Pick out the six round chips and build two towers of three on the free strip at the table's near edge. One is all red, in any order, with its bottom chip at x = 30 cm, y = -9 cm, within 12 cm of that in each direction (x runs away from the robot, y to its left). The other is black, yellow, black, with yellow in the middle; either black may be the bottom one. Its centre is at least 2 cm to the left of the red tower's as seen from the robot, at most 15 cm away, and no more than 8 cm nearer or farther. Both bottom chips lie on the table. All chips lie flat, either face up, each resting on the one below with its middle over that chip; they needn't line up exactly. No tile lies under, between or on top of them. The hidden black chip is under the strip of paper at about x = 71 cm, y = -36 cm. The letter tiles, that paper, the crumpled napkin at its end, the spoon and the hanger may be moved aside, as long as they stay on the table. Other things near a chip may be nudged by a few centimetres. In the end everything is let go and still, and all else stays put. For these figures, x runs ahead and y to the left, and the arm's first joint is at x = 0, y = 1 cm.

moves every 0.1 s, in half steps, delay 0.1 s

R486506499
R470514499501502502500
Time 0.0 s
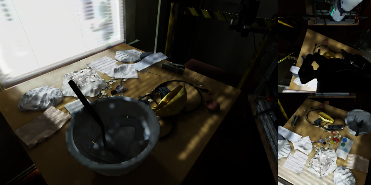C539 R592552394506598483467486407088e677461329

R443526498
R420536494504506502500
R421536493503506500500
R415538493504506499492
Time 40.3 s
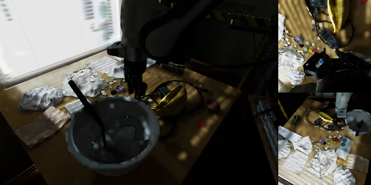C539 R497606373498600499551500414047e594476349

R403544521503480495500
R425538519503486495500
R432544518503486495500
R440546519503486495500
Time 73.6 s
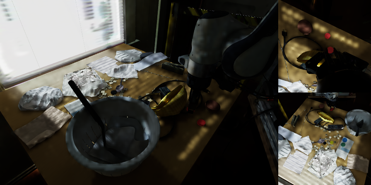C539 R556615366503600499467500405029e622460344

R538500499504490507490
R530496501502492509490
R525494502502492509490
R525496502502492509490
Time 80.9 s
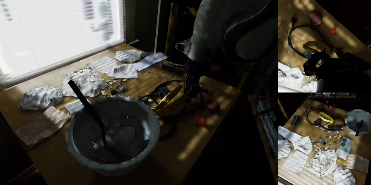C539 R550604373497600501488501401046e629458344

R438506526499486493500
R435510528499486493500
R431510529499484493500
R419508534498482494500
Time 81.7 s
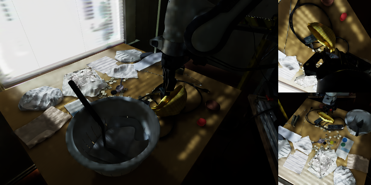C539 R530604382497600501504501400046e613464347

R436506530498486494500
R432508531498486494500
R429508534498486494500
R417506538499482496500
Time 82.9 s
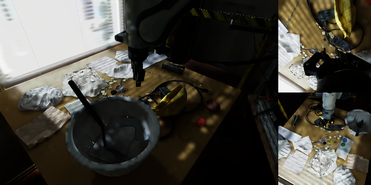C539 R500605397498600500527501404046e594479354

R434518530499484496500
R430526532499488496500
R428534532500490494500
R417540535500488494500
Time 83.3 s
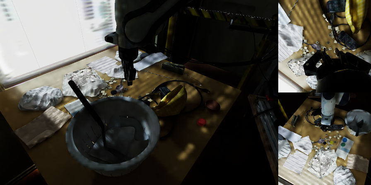C539 R490608401498600500534501406046e587487357

R434534527500492494500
R438540526500492494500
R445542525499492496500
R448540523500492497500
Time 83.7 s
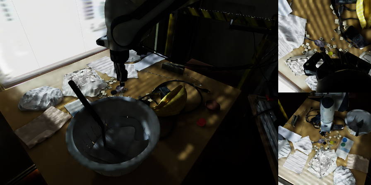C539 R481613405498600500538500407046e581497360

R453538521500492497500
R459534516502492496500
R468522511502494496500
R472518508502496496500
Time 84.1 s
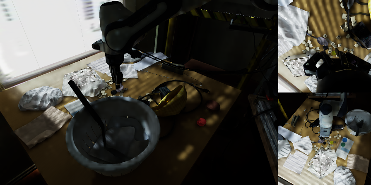C539 R476618408498600499541500409046e577506363

R477514507502496496500
R480512507502496496500
R482512507502496496500
R482514507502496496500
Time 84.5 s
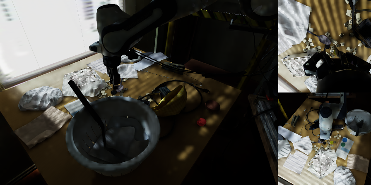C539 R473621409498600499542500409046e576511364

R484514506502496496500
R487510503502496496500
R490506501502496496500
R493502498502496496500
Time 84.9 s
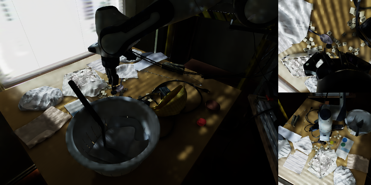C539 R471622410498600499543500410046e575515365

R496500498502498496500
R497500497503498495500
R500500497502498493500
hold
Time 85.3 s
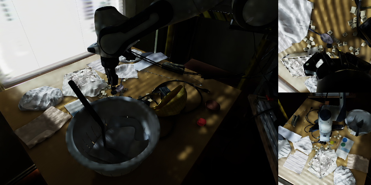C539 R470623410498600499543499410046e574516365

hold
hold
hold
hold
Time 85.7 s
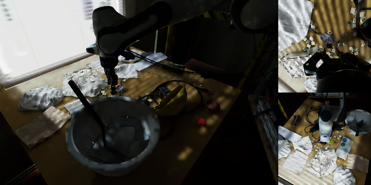C539 R470623410500600499545499411046e574518365

hold
hold
hold
hold
R504512502
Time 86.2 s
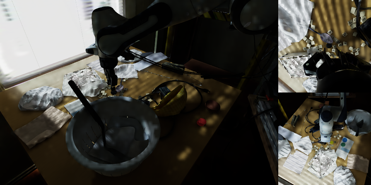C539 R470623410500600499545499411046e574518365

R507524502
R507526502
R504530502
R500530503
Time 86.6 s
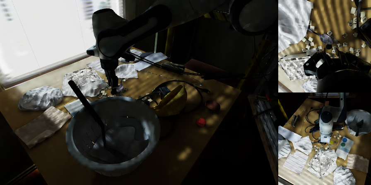C539 R471625410502600499544499410046e574519365

R497522503
R494520505
R491520505502500506500
R490520506502500506500
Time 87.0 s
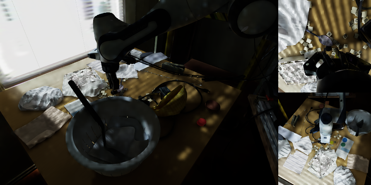C539 R472628410503600499544498410046e573521365

R491520505502500506500
R491518505
R491516505
R491514505
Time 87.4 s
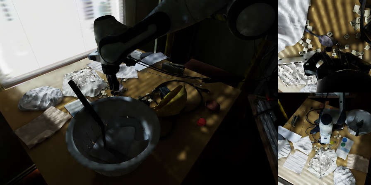C539 R472630410502600499544498410046e573522365

R491512505
R491508505
R490506506
R490504506
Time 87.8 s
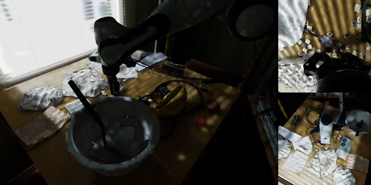C539 R472632410502600499544498410046e573522365

R490504506
R493504504
R495504504
R498504501
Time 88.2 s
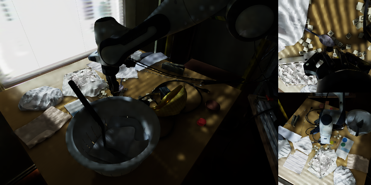C539 R471632410500600500544500410046e573522365

R500504500
R500504500
R500504500
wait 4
R502504499500500500495
R502502499500500500495
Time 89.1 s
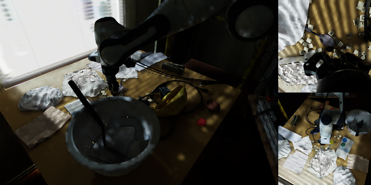C539 R471632411500600500544500410045e573522365

R503502500500500500491
R503504500499500498495
R503504500499500498491
R504504499499500498495
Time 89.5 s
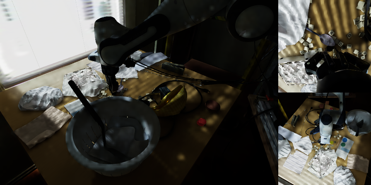C539 R470631411500600500544501410036e573523365

R504504499499500498491
R505504496499500498495
R505504496499500498469
R506506495499500498471
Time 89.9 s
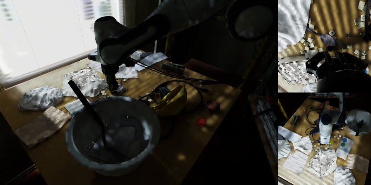C539 R470631411499600501544501410029e573523365

R506504495499500498471
R506504495499500498471
R506504495
R506504495
R506504495
R506504495
R506504495
R506504495
R506504495
R506504495
R506504495
R506504495
R506504495
R506504495
R506504495
R497498490
R490490485
R490468479
R492446475
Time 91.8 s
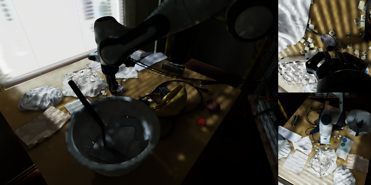C539 R470631411499600501544501410029e573523365

R507404468499504498490
R523362465
R561348446497506497490
R567374449498504494490
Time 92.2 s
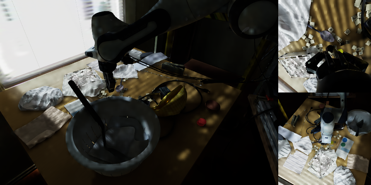C539 R468624409497600501543502410029e574518364

R600388432496506493490
R610420426498508494490
R620440422498510494490
R623450420499510496490
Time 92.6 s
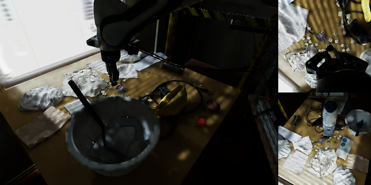C539 R475611402499600500540500408029e578502360

R603458437500508497490
R603462439502506499490
R605464438502506499490
R611466433502508499490
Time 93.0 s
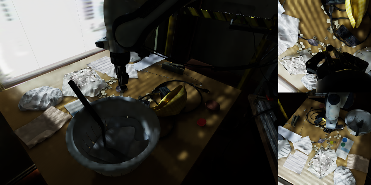C539 R486610394500600499537499407029e584490356

R594466444502506499490
R594464441503506500490
R597464442503506500490
R605466435503508500490
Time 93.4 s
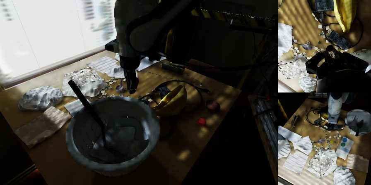C539 R496610387501600499533499406029e590482353

R591468447503506500490
R594466444503506500490
R597468442503506500490
R603468437503506500490
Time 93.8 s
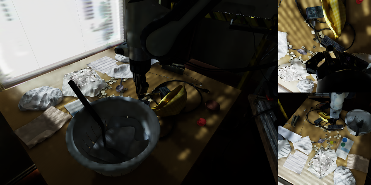C539 R505609380501600499530499405029e596475349

R588468447
R593468446501506502490
R594470444501506502490
R603474439501508502490
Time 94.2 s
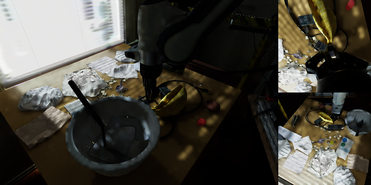C539 R515609373502600499527499404029e602470347

R588474449501506502490
R590478445503506503490
R591482444503506503490
R600488439501508502490
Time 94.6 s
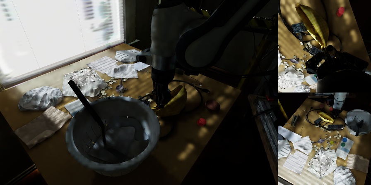C539 R525610366502600499523499403029e608466344

R585486449501506502490
R585494449
R585504449503504503490
R590514442
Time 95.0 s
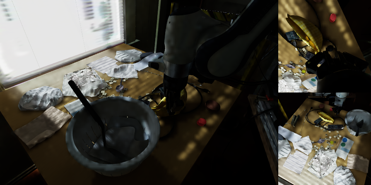C539 R534612359502600500520499402029e612464342

R577508451
R571514454500502503490
R563516460
R560518463500502503490
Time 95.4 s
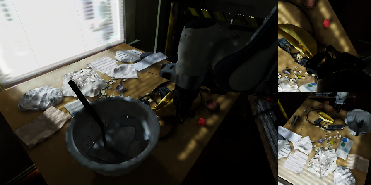C539 R543617353502600500519500402029e613463341

R556518464
R548516467500502500490
R536508475
R529506478
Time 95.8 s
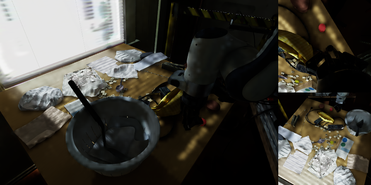C539 R549621350502600500518500402029e613463340

R526506481
R526506481
R529506481501502502490
R529506481
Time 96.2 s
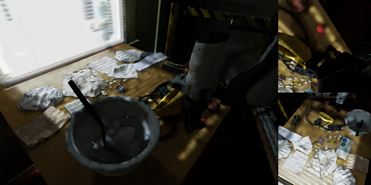C539 R550623348502600500517500401029e611464340

R529504481
R526502484
R522498486
R518494490
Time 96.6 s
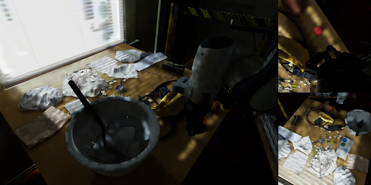C539 R552625347502600500516500401029e610464340

R516492491
R516490491
R516490491
R515490493
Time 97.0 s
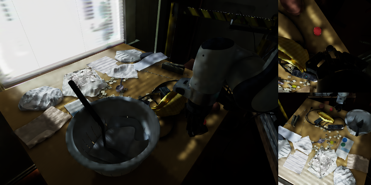C539 R553626346502600500516500401029e610464339

R512488495
R507486499
R503488500
R501492502
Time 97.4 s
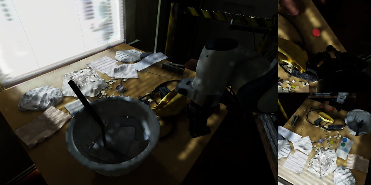C539 R554625345502600500516500401029e611464339

hold
hold
hold
hold
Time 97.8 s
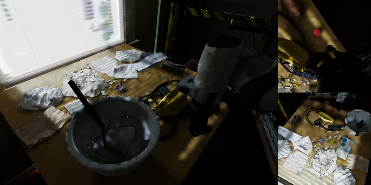C539 R554624346501600500516500401029e613463339

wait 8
R497502503
R496502501
R496502501
R490512501
R487518500
R486524499
R487526497
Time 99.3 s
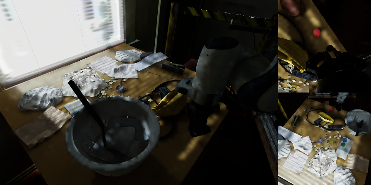C539 R554625346502600501516500401029e611464339

R489526496
R489522496
R492520496
R492520496
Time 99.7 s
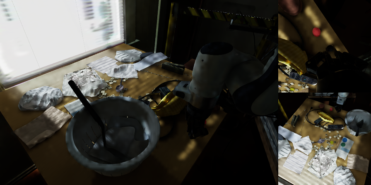C539 R553629346504600501516500401029e607466339

R492518496
R492512496
R491508495
R492504494
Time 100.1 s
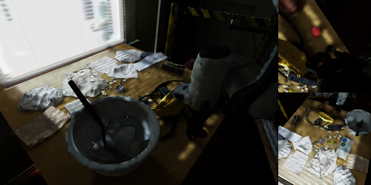C539 R553631346504600501517500401029e605467339

R492502494
R493502495
R493502495
R496502495
R499502496
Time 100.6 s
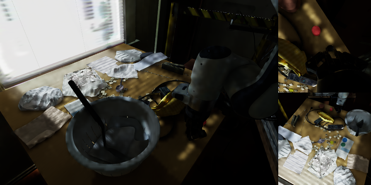C539 R552631346502600501517501401029e604468339

hold
R504502499
R504502499
R506502500
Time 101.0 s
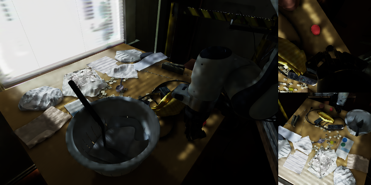C539 R552631345502600501517501401029e604468339

R506502500497502500517
R506502500499500498517
R506502500499500498517
R504500502500498500511
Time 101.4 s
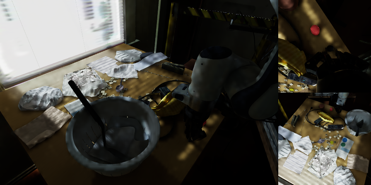C539 R552631345502600500516500401039e604468340

hold
R500494503
R500494503
R500494503
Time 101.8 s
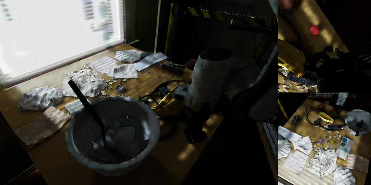C539 R552632345502600500516500401046e604468340

R500494503
R500494503
R501496502
R501496502
R501480502
R500464503
R492430506
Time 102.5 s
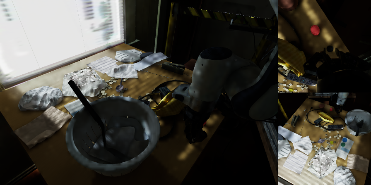C539 R552631345501600500516500401046e605467340

R491402511500498497500
R471380522
R456368532500494497500
R438392542500492497500
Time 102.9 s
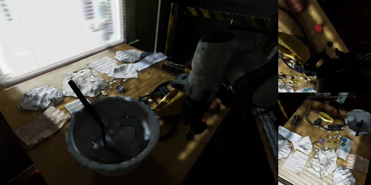C539 R549619347500600500517500401046e614462339

R428422548500490497500
R422452550500488497500
R443482535500492494500
R437498534499492493500
